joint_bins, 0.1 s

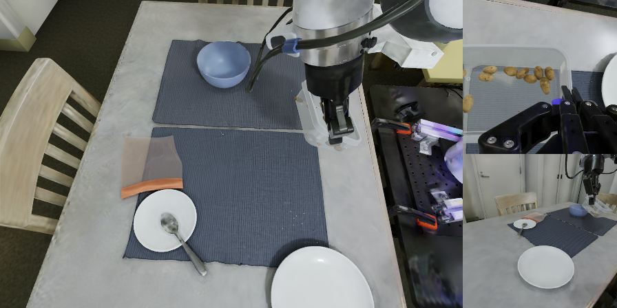R joints 4 -3 -4 -137 12 114 -12, 397 47 204, -32 20 -92, -4 97 23, 5. Camera 560 297 595, 4 -46 -89, -100 -7 0

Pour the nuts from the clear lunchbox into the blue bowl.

126 132 125 134 131 128 123 1
